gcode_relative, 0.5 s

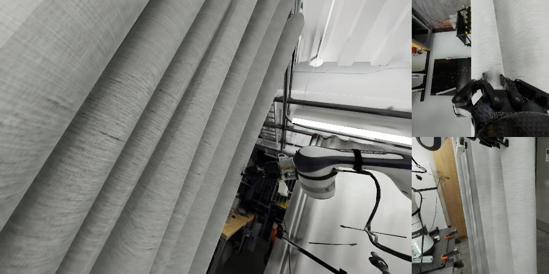R 521 -200 540, 87 6 -49, -6 100 1, 40. Camera 233 463 495, 65 -73 19, -73 -54 42

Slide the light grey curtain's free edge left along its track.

G91 G1 X-2.8 Y23.7 Z0.2 A0.0 B-0.1 C0.0 S0.0
